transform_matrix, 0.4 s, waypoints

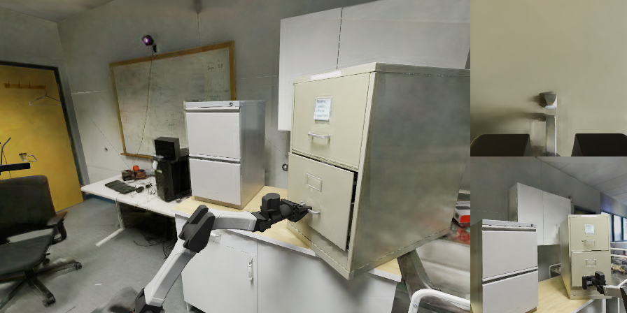R 584 -370 218, 90 -43 0, 0 0 100, 7. Camera -270 -538 663, 82 52 -24, 53 -85 -3
matrix: 0.432 0.002 0.902 0.584 0.902 0.005 -0.432 -0.370 -0.005 1.000 0.000 0.218; gripper: 0.007

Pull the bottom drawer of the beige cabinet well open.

matrix: 0.449 0.029 0.893 0.524 0.894 -0.016 -0.448 -0.330 0.001 0.999 -0.033 0.217; gripper: 0.000
